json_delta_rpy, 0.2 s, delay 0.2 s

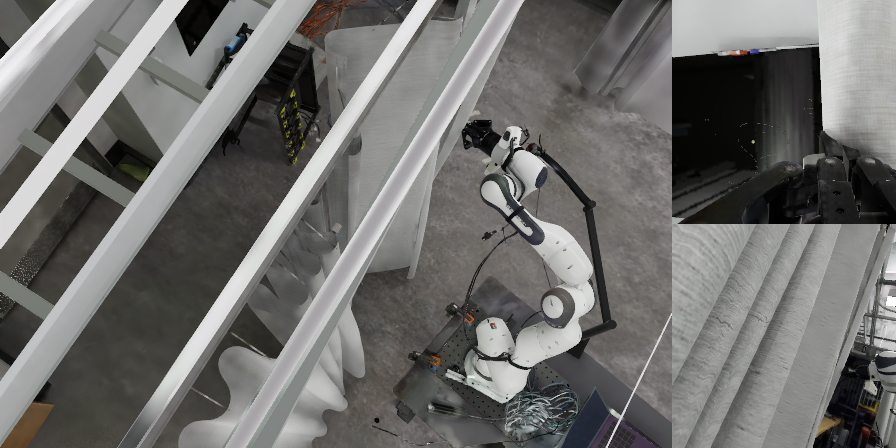R 587 -478 586, 93 -10 -36, 11 99 0, 5. Camera 248 540 2854, 18 -20 -96, -75 -66 0

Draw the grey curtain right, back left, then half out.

{"arm": {"position": {"x": -8.0, "y": 40.6, "z": 0.7}, "rotation": {"roll": 0.0, "pitch": -0.3, "yaw": 2.2}, "grip": 0.00}}
